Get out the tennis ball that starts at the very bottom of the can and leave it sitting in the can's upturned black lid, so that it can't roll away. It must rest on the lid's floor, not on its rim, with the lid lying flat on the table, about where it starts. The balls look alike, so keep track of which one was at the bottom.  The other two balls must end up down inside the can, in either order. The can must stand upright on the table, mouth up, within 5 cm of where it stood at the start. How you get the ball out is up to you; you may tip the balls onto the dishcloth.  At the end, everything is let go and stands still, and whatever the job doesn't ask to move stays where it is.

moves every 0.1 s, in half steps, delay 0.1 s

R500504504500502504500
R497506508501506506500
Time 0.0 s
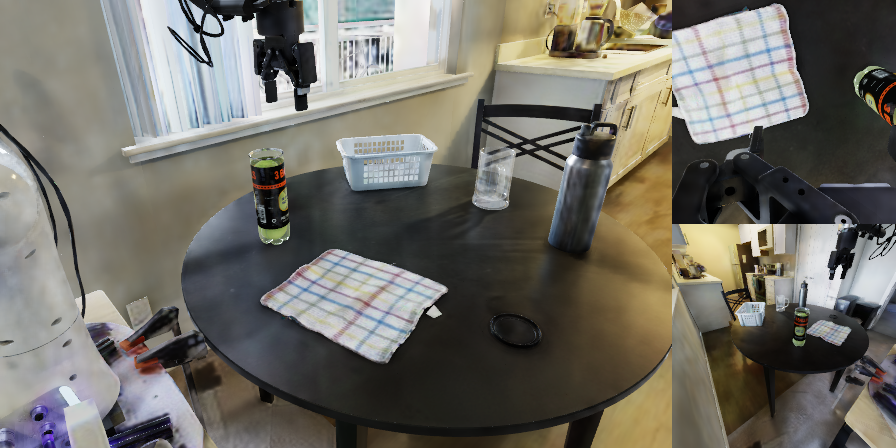C527 R478542437501600501437500577089e396458351

R497518512501514514500
R496526518502522522500
R496536522503530532500
R498540524505534539500
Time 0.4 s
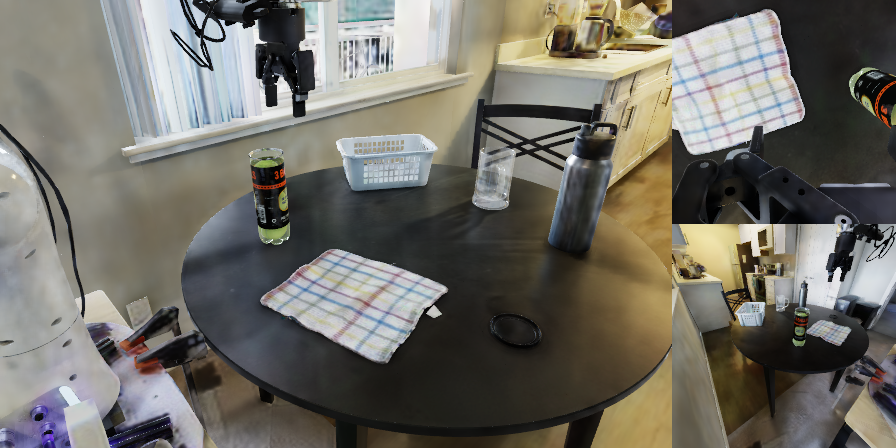C527 R477545438496600502441496581089e398457353

R500542524504538543500
R502544526502540544500
R500542526502540544500
R500542528502540546500
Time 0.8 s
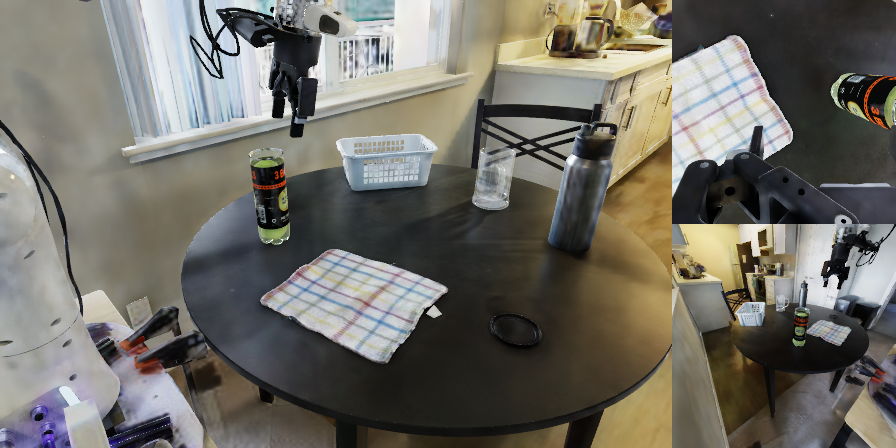C527 R476553441478597508458483589089e405457358

R500540528502538546500
R502540528502538544500
R504540528502538544500
R502540528502540544500
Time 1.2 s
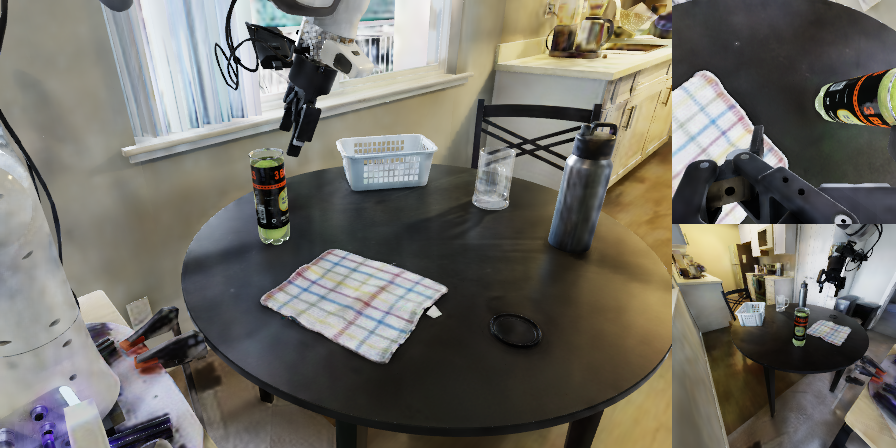C527 R476561444460590515480475595089e414459364

R502538526504540547500
R502538526504540547500
R502538524504538547500
R502540524502538544500
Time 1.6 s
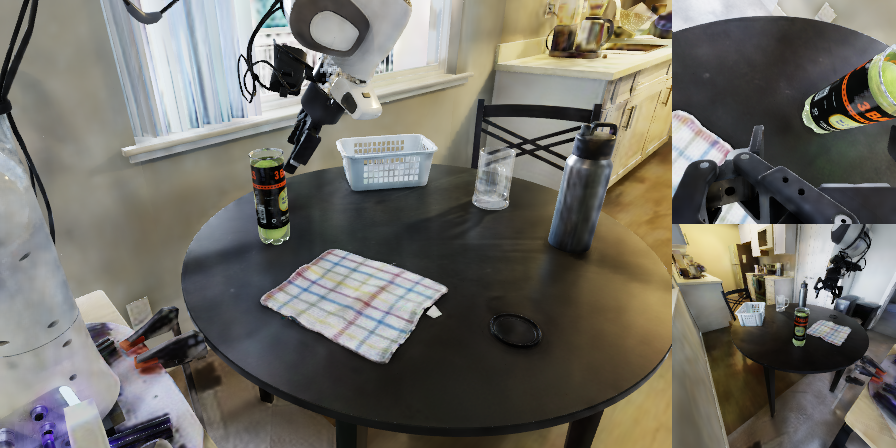C527 R475567447448582525501471596089e421461369

R500540526502538544500
R500538526502538544500
R500538526504538547500
R500538526504540547500
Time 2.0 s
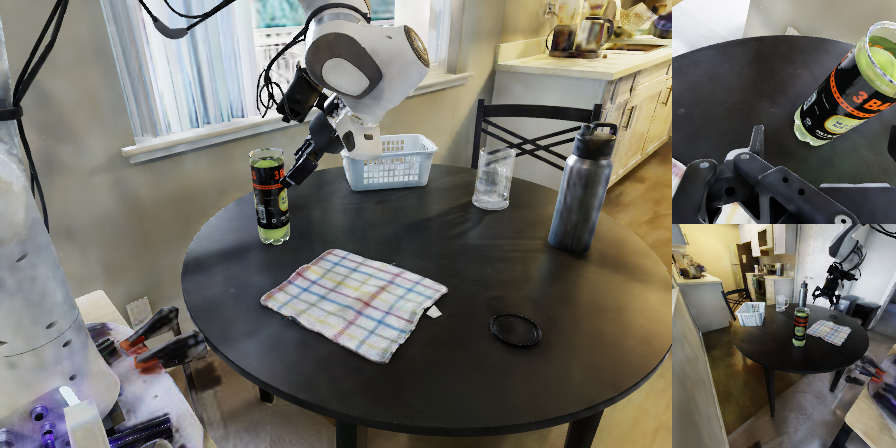C527 R474576450438568539527472592089e430465373

R500538526504540547500
R496538528504540547500
R492536527504538547500
R489534529504538547500
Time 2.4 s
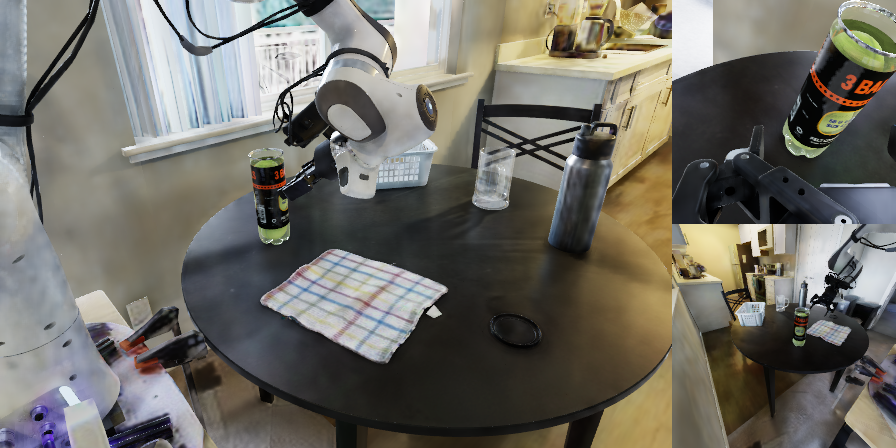C527 R474583454434553553549477584089e438469377

R490530527502536544500
R490524525502534540500
R490518521503528534500
R493506515502520524500
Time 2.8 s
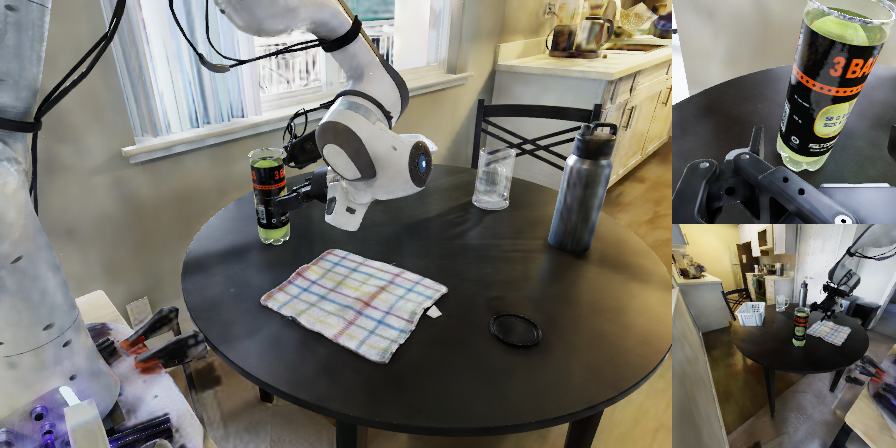C527 R473590458435540565566487574089e444474380

R493500513502516522500
R493496513502516520500
R493496515502516522500
R491498513502516522500
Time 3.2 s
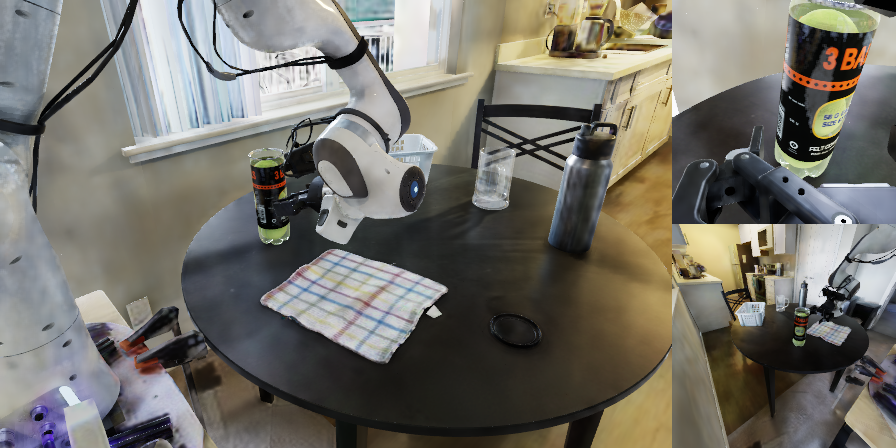C527 R472592460437534570572492569089e447476381

R491500509502516520500
R493502507502514520500
R495498506503512516500
R498494504501508512500
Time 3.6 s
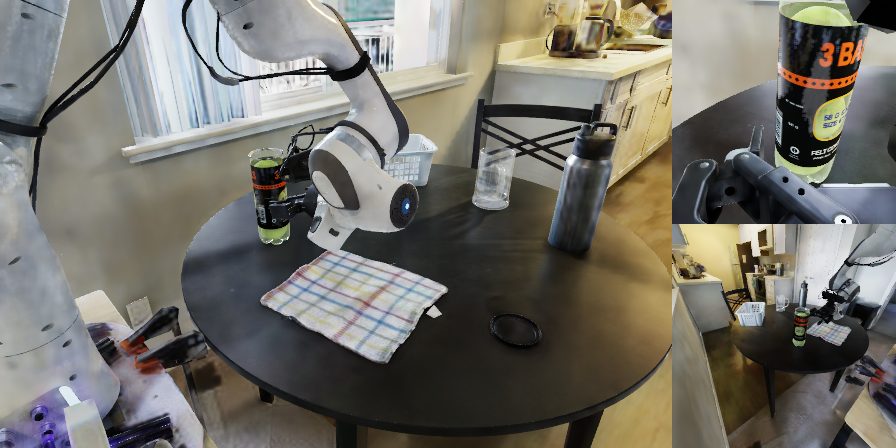C527 R471594461439529574577497564089e448477381

R500490504501506508500
R500486504501504508500
R500486504501504508500
R500486502501504506500
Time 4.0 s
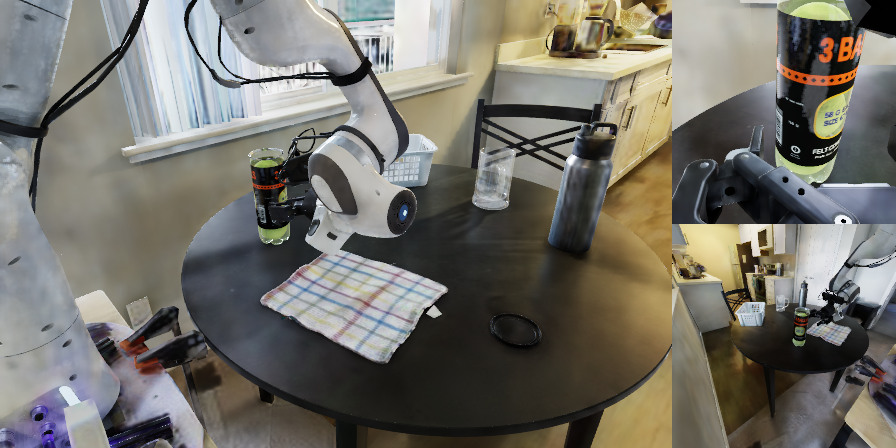C527 R471595461440528575577498563089e449478381

R500488502501504506500
R500490500
R498494500
R498496498
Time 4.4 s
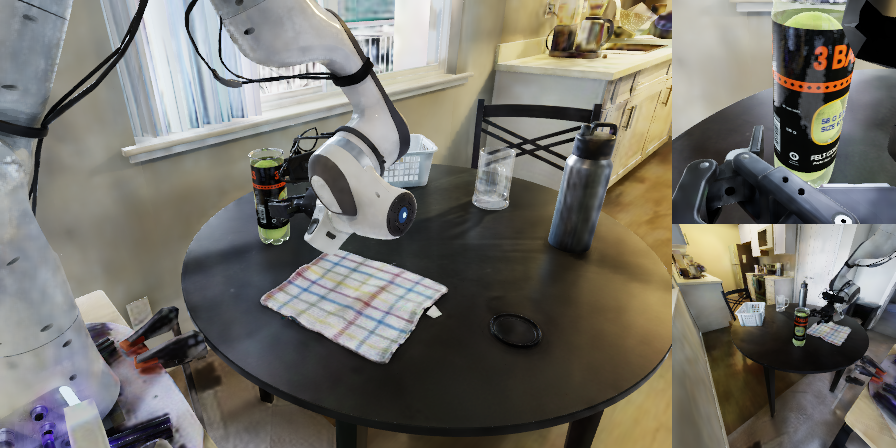C527 R471593462440526576578500562089e449478381

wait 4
R491500509
R484502519
R471508536
R462518549
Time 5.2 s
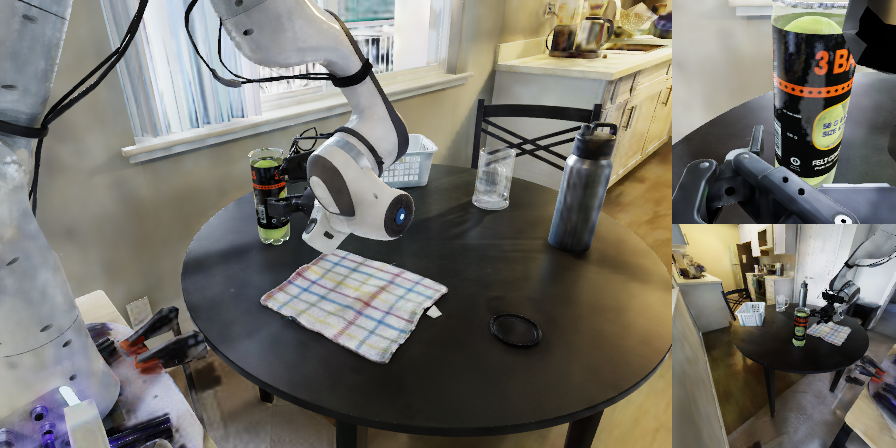C527 R470593463440524576579501562089e449478381

R459526557
R459532559497500494500
R472532544497500494500
R479532536497500494500
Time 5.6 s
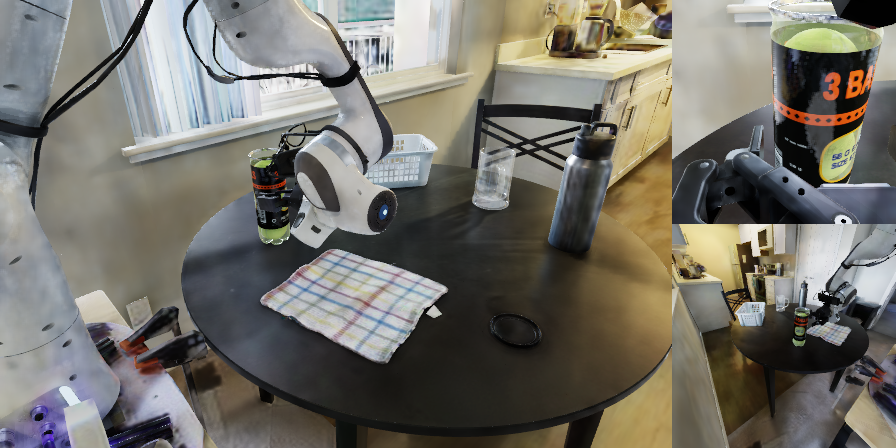C527 R463593471440523576579501562089e448478384

R485534533497500494500
R490532527497500494500
R490534527497500494500
R490534525497500494500
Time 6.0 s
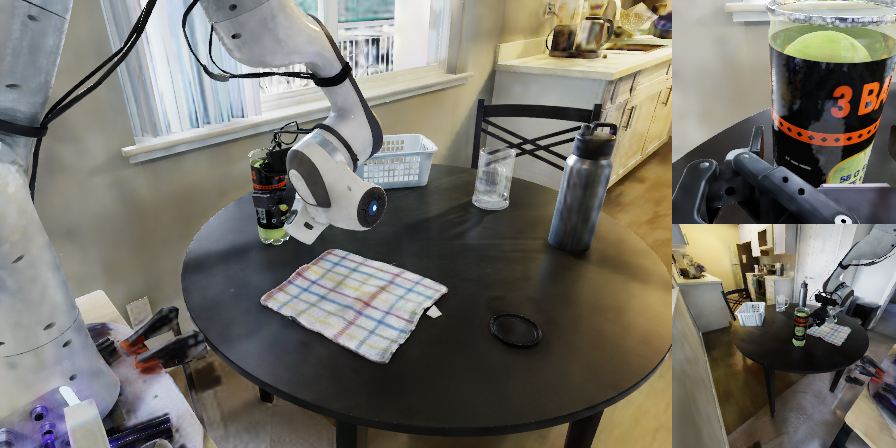C527 R460594475440524576579501562089e447478385

R492532523
R494530522
R494530520
R494530518
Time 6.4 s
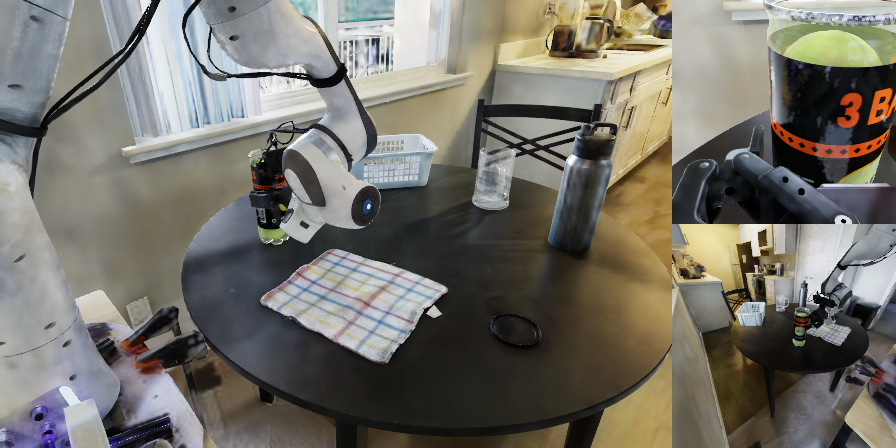C527 R458595477440524576579502561089e446479387

R493526513
R491524507
R495522506
R498522504499500494500
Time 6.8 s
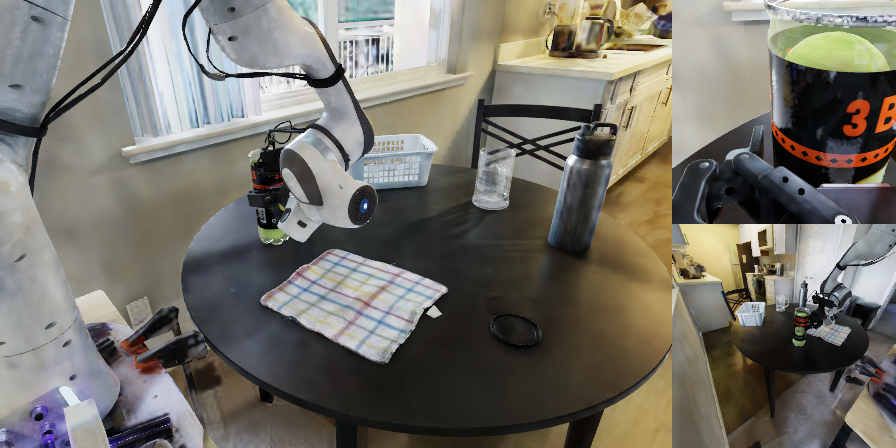C527 R457595478440524576579502562089e446479387

R500522504499500494500
R500522504499500494500
R500522504499498494500
R500522504499498494500
R500520504501498494500
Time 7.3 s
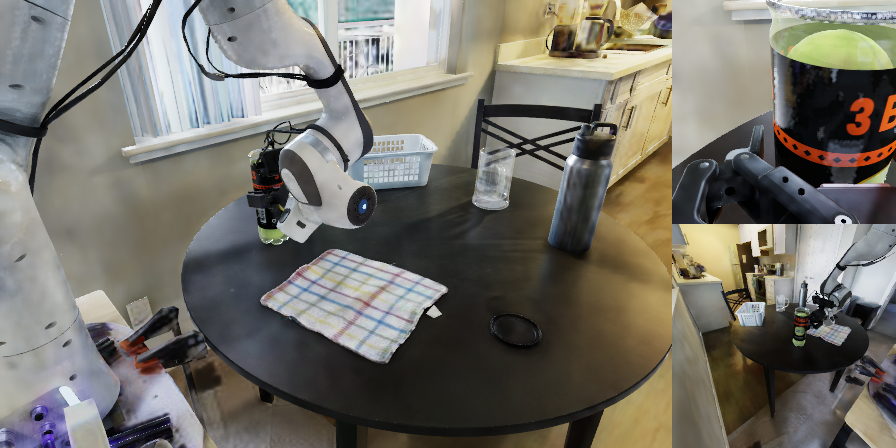C527 R457596478440525576579502562089e446479387

R502516504
R504510502
R506506503
R508500503
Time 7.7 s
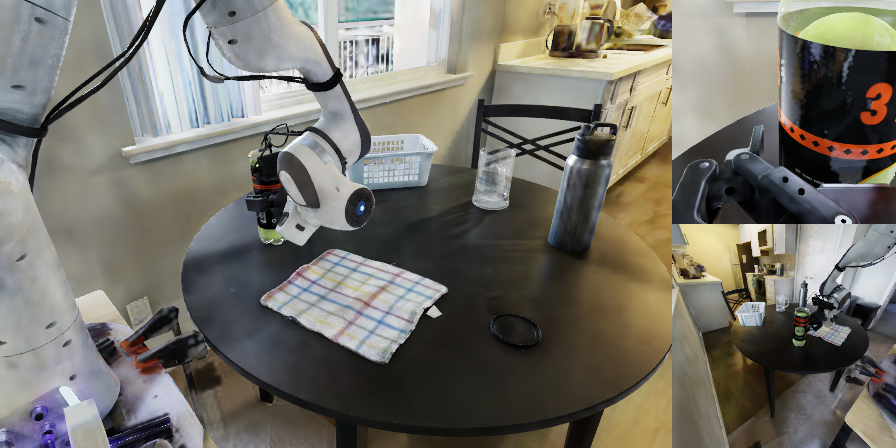C527 R456598478440526576578500562089e446479388

R508498503
R506498503
hold
hold
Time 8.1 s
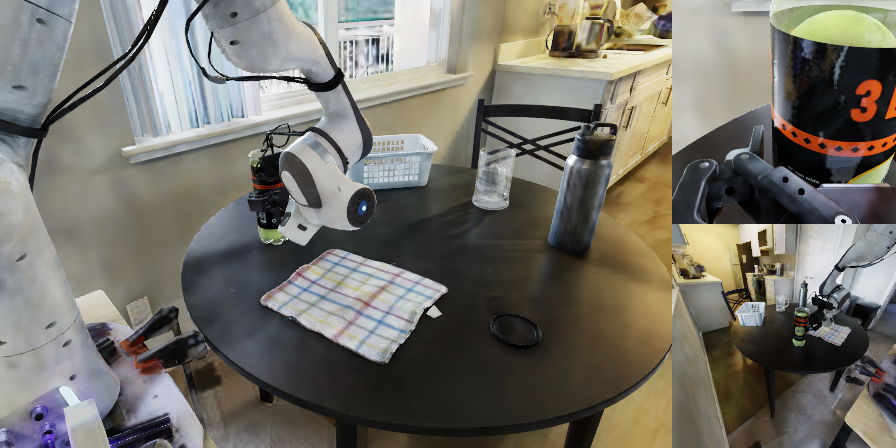C527 R457598479440526576578499562089e447480388

hold
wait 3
R500498500500500502460
R500498498500500502460
R500498500500500502460
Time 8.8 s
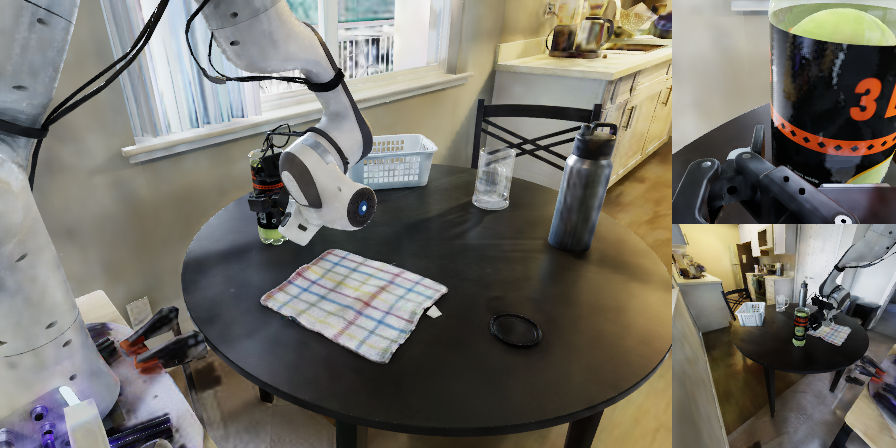C527 R457598479440526576578499562083e447480388

R498498500500500502460
R498498500500500502460
R498498500500500502460
R498498500500500502460
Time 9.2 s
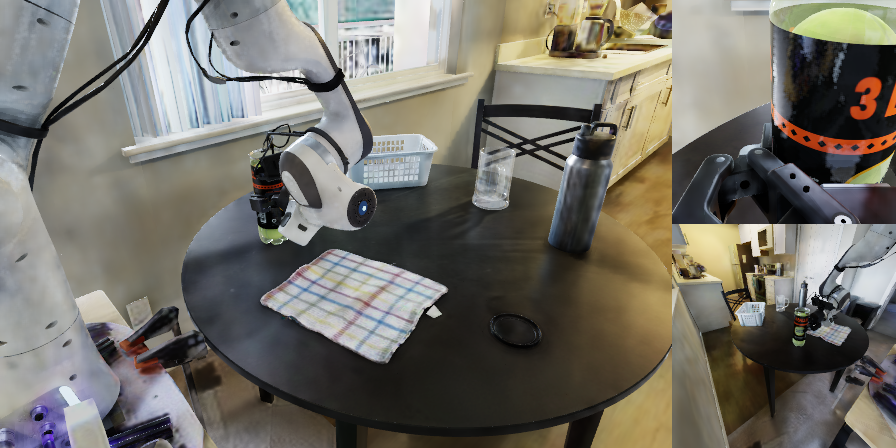C527 R457598479440526576578499562076e447480388

hold
hold
hold
hold
hold
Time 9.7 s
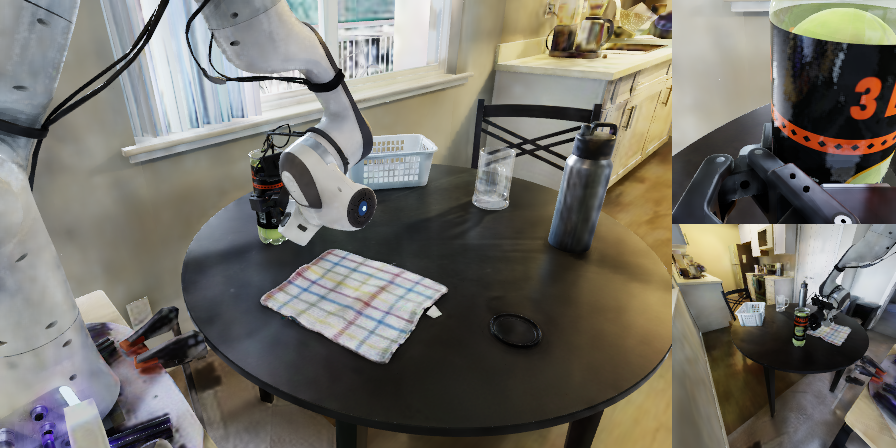C527 R457598479440526576578500562076e447480388

hold
R498496498
R498494496
R499478488
R500460478
R509442463498500498490
R515424449496502496490
R524426428489502493490
R530432412481504490490
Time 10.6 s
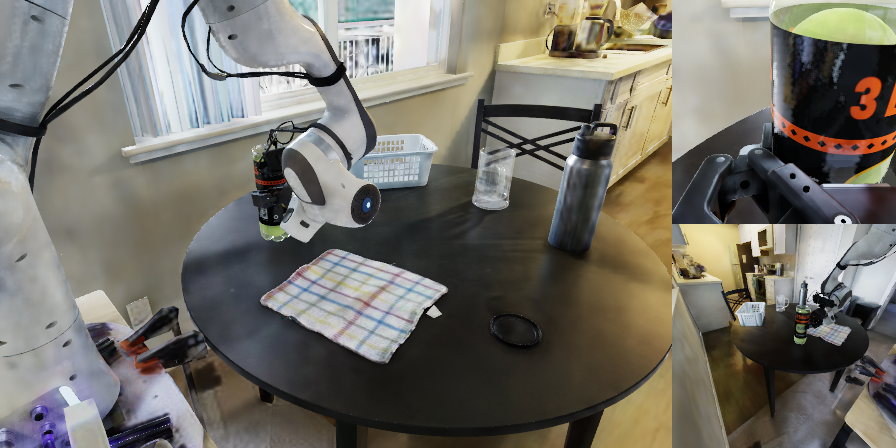C527 R459594477441526576579502561076e445478386

R533446401473506486490
R533460395469510483490
R533474395466512481490
R531482394464512481490
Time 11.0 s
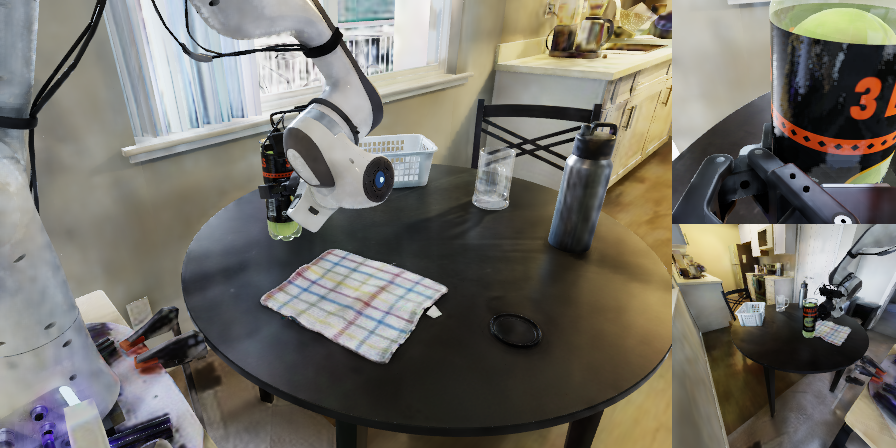C527 R467588465444536575581505558076e439471379

R533490395464512481490
R535494395464510481490
R537496397464510481490
R539498397464512481490
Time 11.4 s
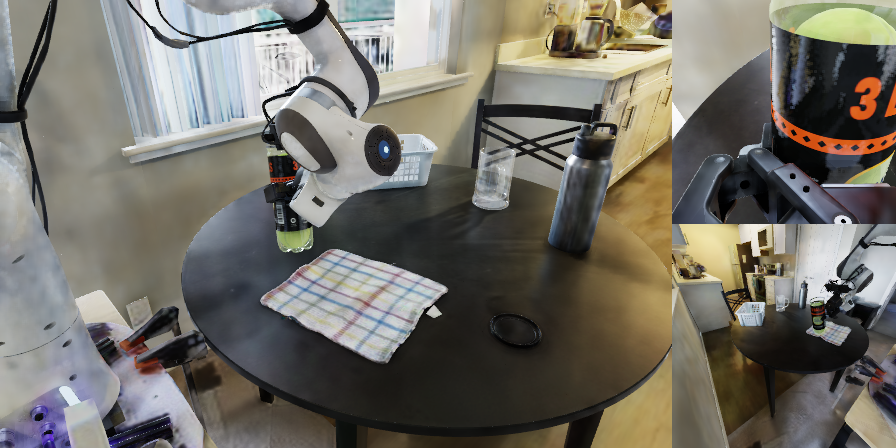C527 R472588454450550571584509553076e433466373

R541500399464512481490
R541502399464512481490
R541504399464512481490
R541504399466510481490
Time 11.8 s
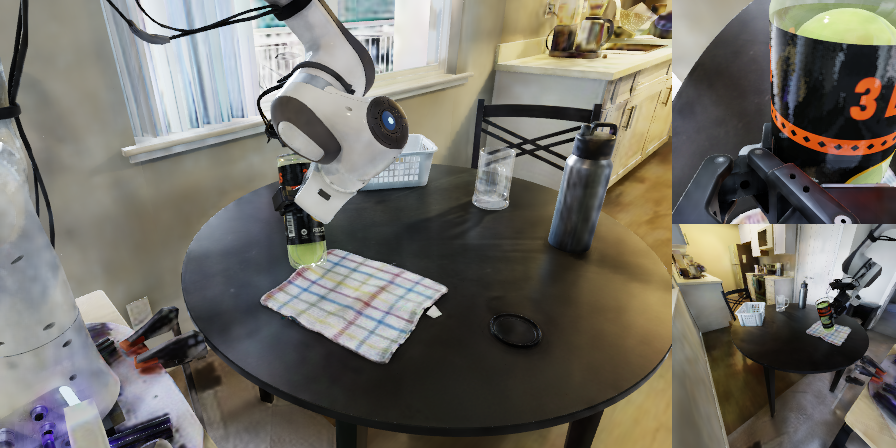C527 R480591439459567562588513545076e428463368

R541504399466510479490
R541504399466510479490
R541506399466510479490
R541506401466510479490
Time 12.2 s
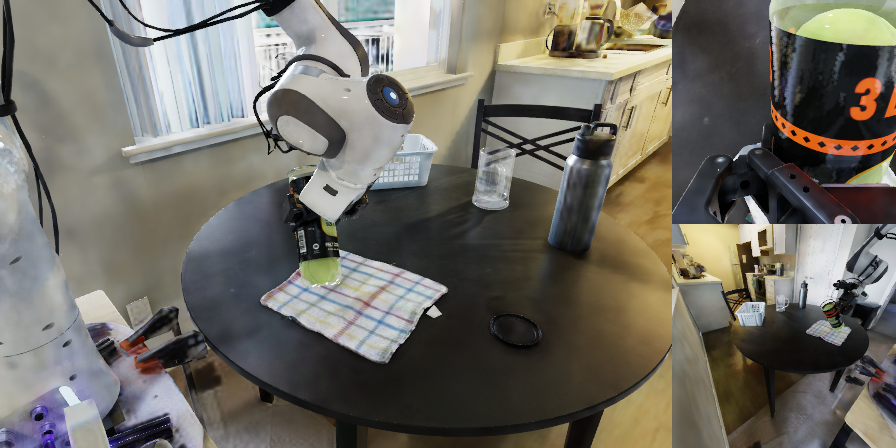C527 R487594426467579551592514538076e425461365

R541506401466510479490
R541508403466510479490
R543510403466510479490
R543512405466510479490
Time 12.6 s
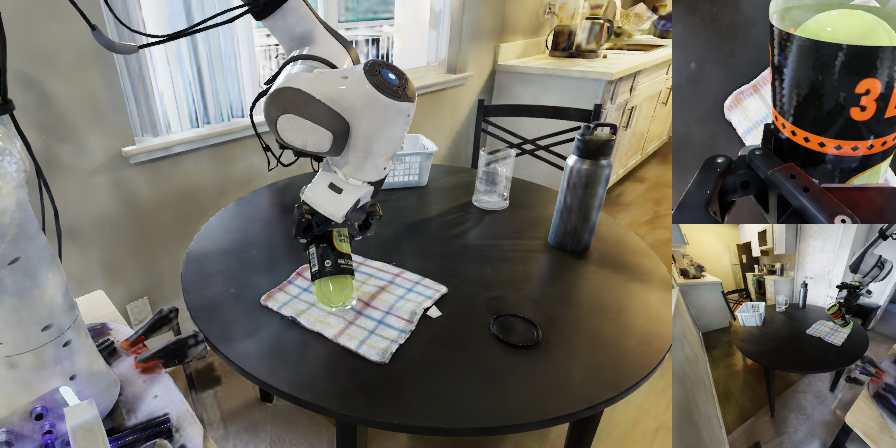C527 R494598412475589537595514529076e424461364

R543514405466508479490
R540516407466508479490
R540516407468508479490
R541518405468508481490
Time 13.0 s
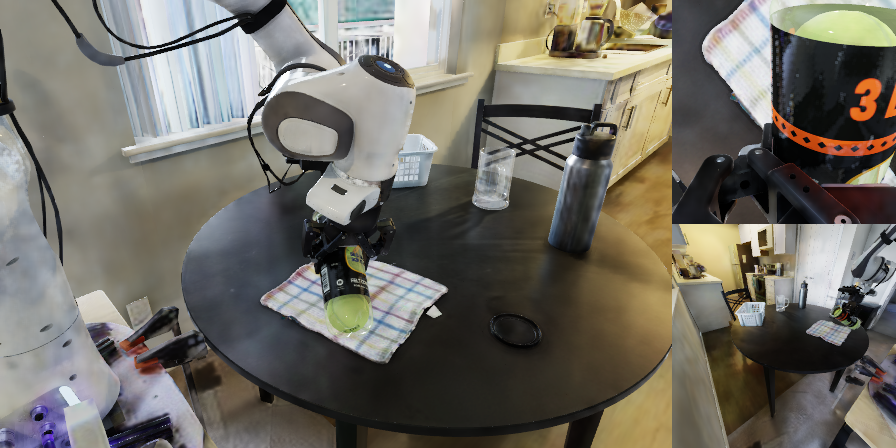C527 R500602399483596522597512521076e424461363

R539520405468506481490
R539524405466506481490
R536524411468506481490
R532524416470506481490
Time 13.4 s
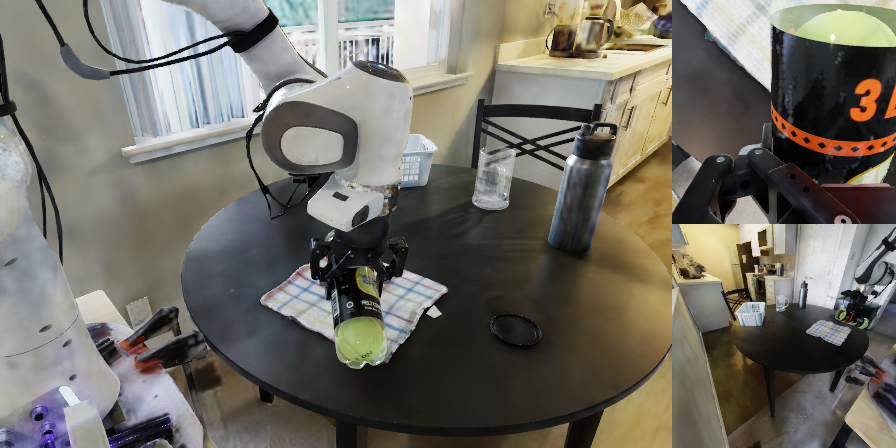C527 R505606385490599506599509513076e426461362

R527522426473504484490
R524520434477502484490
R519518445479500486490
R518516453483498486490
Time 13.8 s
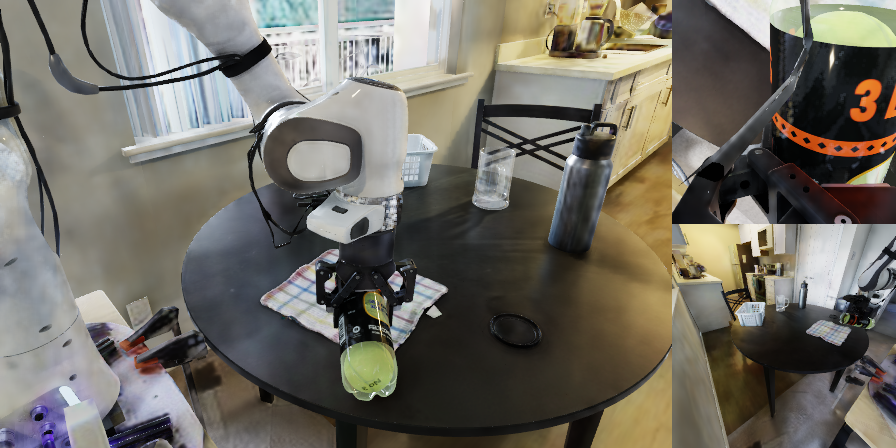C527 R508610375495600493600506507076e429462363

R517516465481496488490
R521516472481496490490
R516518479477494492490
R515518485475492492490
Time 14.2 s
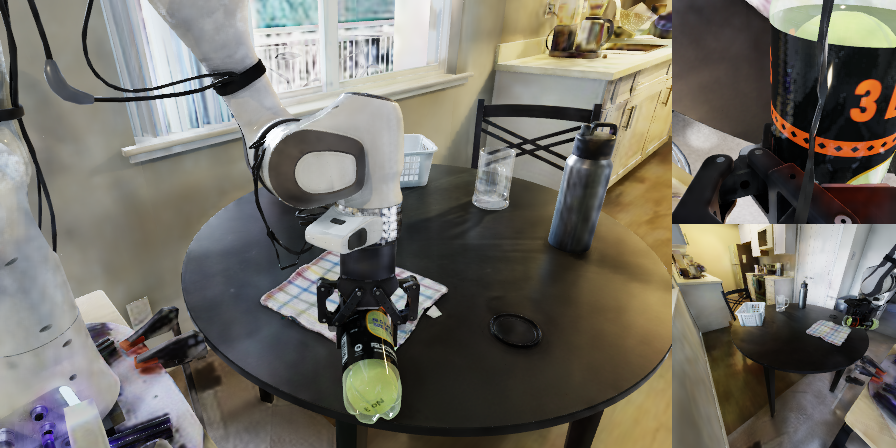C527 R509613367498598483600503504076e432463364

R516510495481492492490
R516502503476492494490
R515494507472490494490
R515482511466490495490
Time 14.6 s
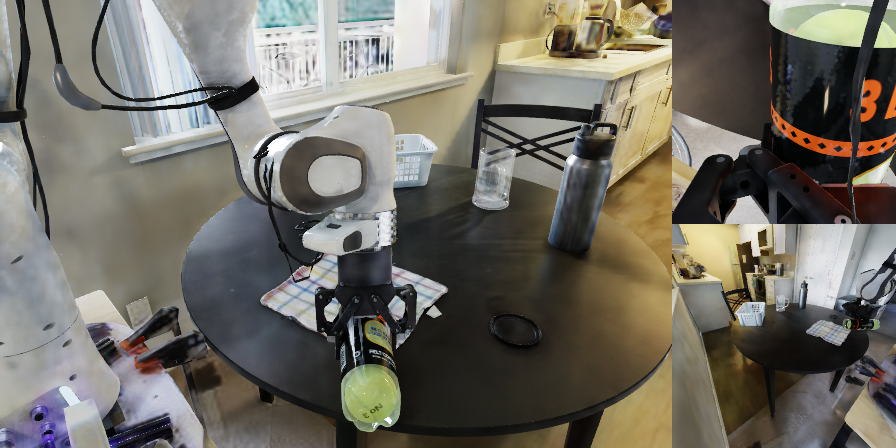C527 R508616365500596472600501503076e434465367

R517476516464492497490
R517474514470492497490
R519476510474492498490
R514482503484492497490
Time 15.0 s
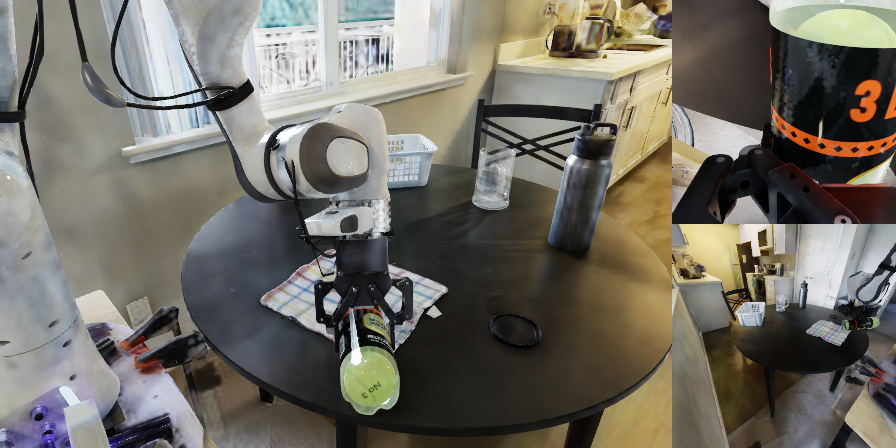C527 R508615367501589455600501503076e435466372

R510486499490492499490
R508488499494490499490
R508488499496490500490
R510488503496490500490
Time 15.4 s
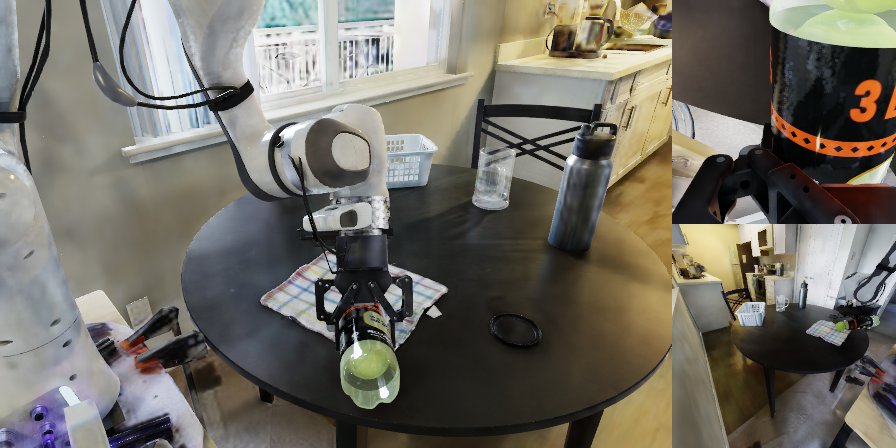C527 R508614367501587451600500503076e435467373

R510488505498490500490
R510488505498490500490
R508488505498490500490
R506490505498492500490
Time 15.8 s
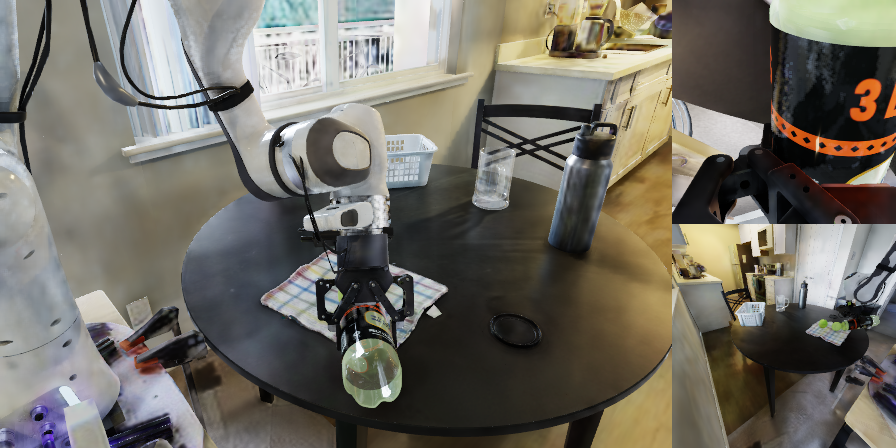C527 R509614367502587450600500504076e435467373

R502492502
R500494502
R498494500
R498496500
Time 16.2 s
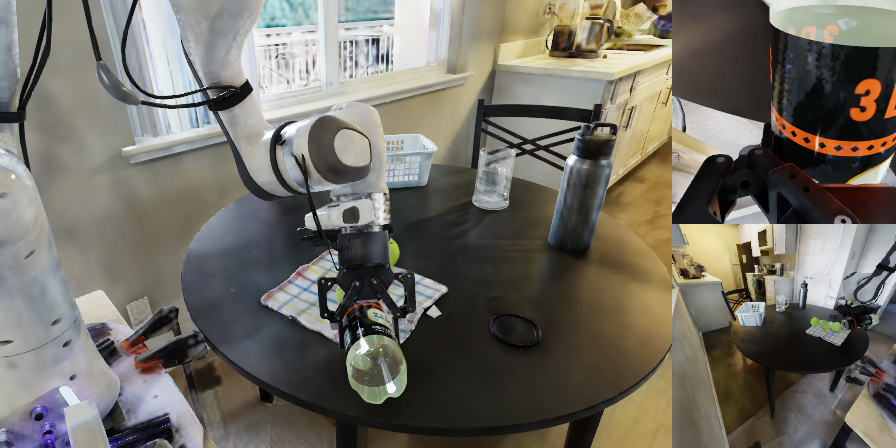C527 R510613367504586450600500507076e435467374

R496496500
R496498500
R496500500
R496500500
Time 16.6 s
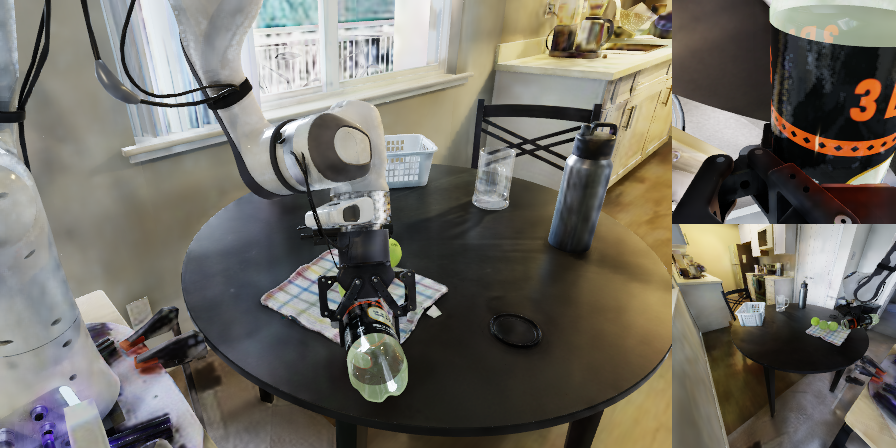C527 R510612367504586450600500507076e434466373

R496502500
R496502500
R496502500
R493494493
R489488489
R487462489506500503490
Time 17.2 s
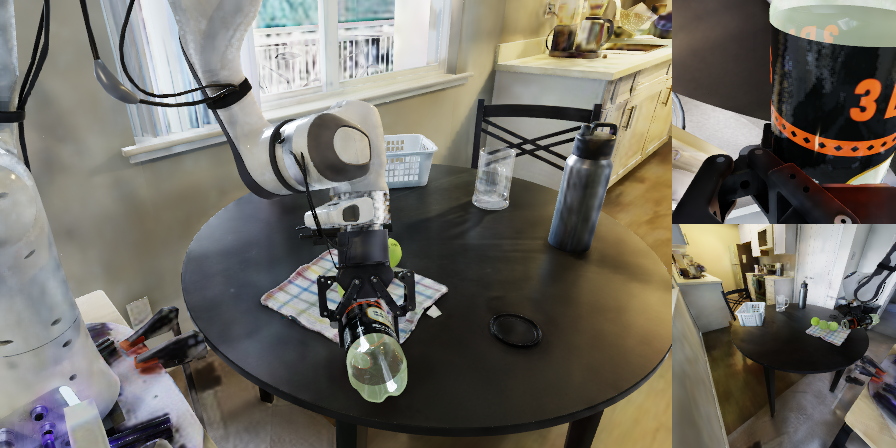C527 R510612367504586450600500507076e434466373

R487440489510498503490
R484420503522496506490
R478410518531496509490
R471410536539496513490
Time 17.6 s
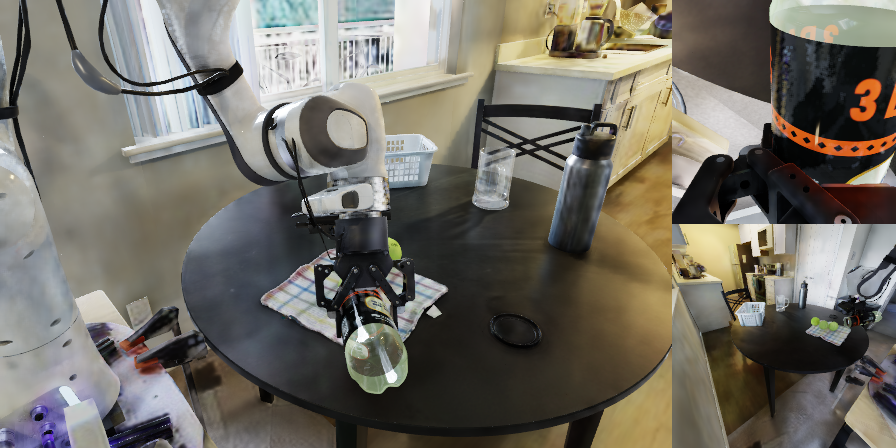C527 R509605366503588453600502510076e428463367

R466412545543494516490
R465420557545492516490
R466428565545492516490
R467436573545492516490
